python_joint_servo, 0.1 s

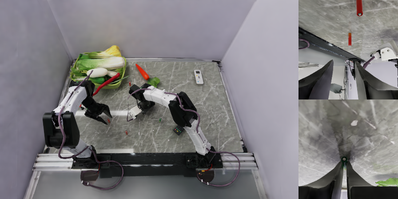R joints 47 134 106 -64 9 -84, 344 -18 12, 10 -11 -99, 74 67 1, 9. L joints 1 89 65 -78 18 -59, 201 229 121, -18 -32 -93, 88 -48 0, 40. Camera -181 20 953, 52 -3 -85, -1 -100 2
right.servo_j([0.824, 2.341, 1.853, -1.109, 0.154, -1.471])
right.gripper.move(0.009)
left.servo_j([0.018, 1.549, 1.133, -1.358, 0.320, -1.030])
left.gripper.move(0.040)

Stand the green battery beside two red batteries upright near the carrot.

right.servo_j([0.822, 2.328, 1.890, -1.156, 0.152, -1.472])
right.gripper.move(0.000)
